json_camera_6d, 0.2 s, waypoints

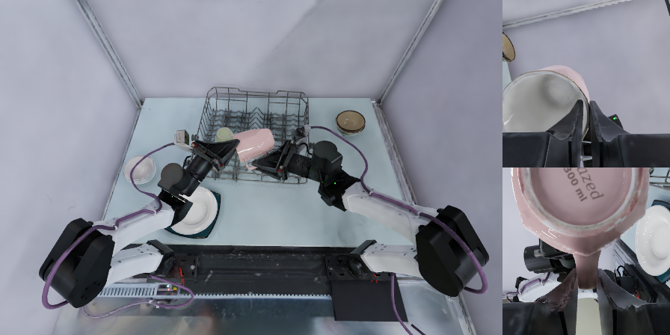R 18 -12 699, -89 -31 33, 17 44 88, 16. L -48 -70 689, 58 -79 18, -8 -28 -96, 4. Camera 855, -2 -51 -86
{"right": {"position": [0.018, -0.012, 0.699], "rotation": [0.421, -0.842, 0.337, 0.175, 0.440, 0.881], "gripper": 0.016}, "left": {"position": [-0.048, -0.070, 0.689], "rotation": [-0.810, -0.543, 0.221, -0.077, -0.275, -0.958], "gripper": 0.004}}

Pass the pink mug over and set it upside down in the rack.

{"right": {"position": [0.018, -0.012, 0.698], "rotation": [0.421, -0.845, 0.329, 0.174, 0.431, 0.885], "gripper": 0.000}, "left": {"position": [-0.048, -0.070, 0.690], "rotation": [-0.810, -0.543, 0.222, -0.076, -0.277, -0.958], "gripper": 0.000}}
